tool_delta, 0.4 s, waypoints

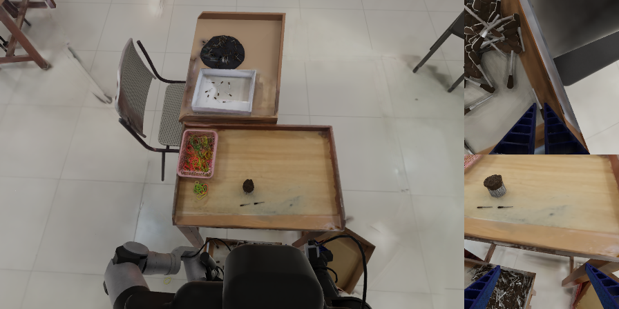R 251 1117 161, -13 58 80, 99 0 16, 103. L -76 1388 22, 26 93 -26, -44 -12 -89, 12. Camera 1221, 0 91 42, 100 0 0

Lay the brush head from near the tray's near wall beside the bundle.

L499499502500500500488
